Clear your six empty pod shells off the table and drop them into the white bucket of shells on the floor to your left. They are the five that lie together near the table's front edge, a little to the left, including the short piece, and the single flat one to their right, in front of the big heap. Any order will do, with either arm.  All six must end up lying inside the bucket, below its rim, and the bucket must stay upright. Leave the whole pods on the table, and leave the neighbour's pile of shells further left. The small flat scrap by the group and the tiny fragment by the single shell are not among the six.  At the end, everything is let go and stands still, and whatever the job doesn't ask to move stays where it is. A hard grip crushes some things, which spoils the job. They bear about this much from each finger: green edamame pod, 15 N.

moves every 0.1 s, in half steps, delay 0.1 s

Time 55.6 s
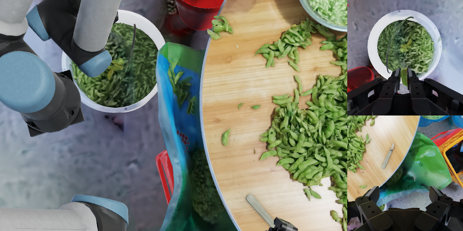C579 R535690225501600500461500408085 L443809376500600500400500491011

L482520503498500499514
L490510499498500499514
L498502499498500499514
L498502499500500500505
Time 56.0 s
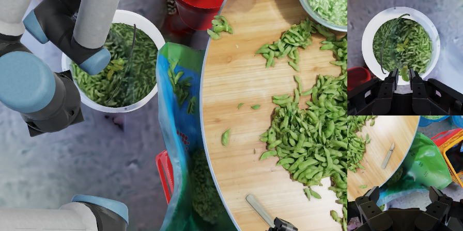C579 R535690225501600500461500408085 L440813377500600500400500491023

hold
hold
hold
hold
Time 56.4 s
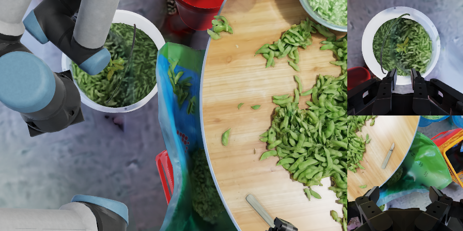C579 R535690225501600500461500408085 L440813377500600500400500491025

hold
L503482497500500500540
L506464494500500500540
L514426490500500500540
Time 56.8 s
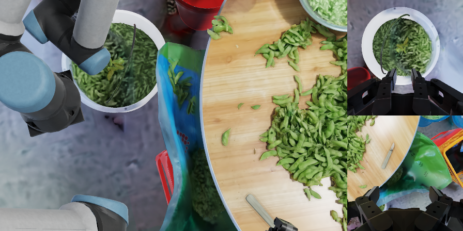C579 R535690225501600500461500408085 L440811377500600500400500491033

L518402489500500500540
L523382488502500501532
L523382488502500501519
L521388488501500498507
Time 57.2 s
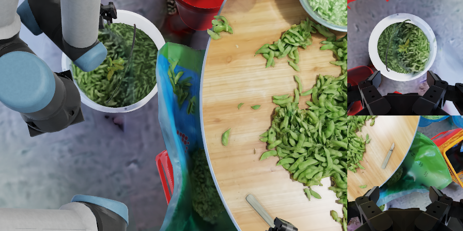C579 R535690225501600500461500408085 L443794375500600500400500490081

L520396489
L513426492
L512448495
L507478498
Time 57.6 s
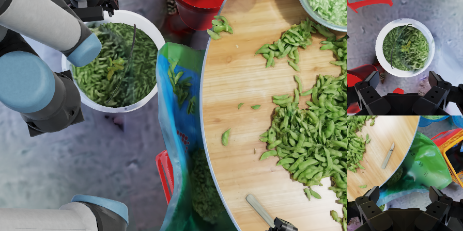C579 R535690225501600500461500408085 L445777373500600499400500490085

L506490500
hold
hold
hold
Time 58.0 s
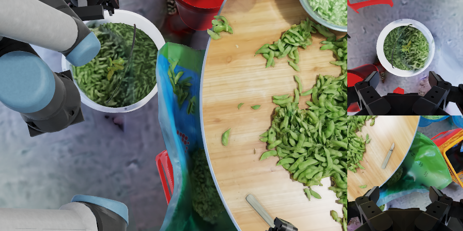C579 R535690225501600500461500408085 L446775373501600500400501490085

hold
hold
hold
hold
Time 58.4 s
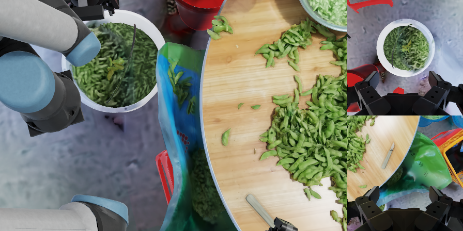C579 R535690225501600500461500408085 L446775372501600500400501490085

hold
hold
hold
hold
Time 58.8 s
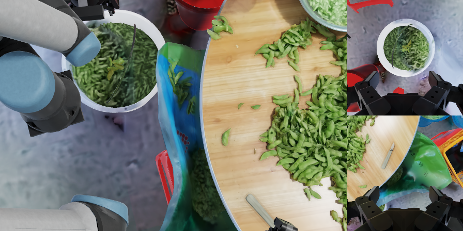C579 R535690225501600500461500408085 L446775372501600500400501490085

hold
hold
hold
hold
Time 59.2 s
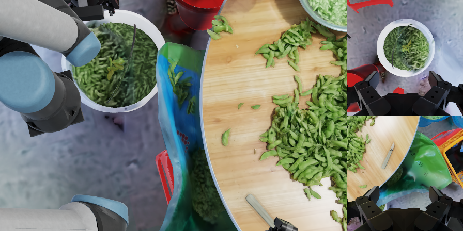C579 R535690225501600500461500408085 L446775372501600500400501490085

done
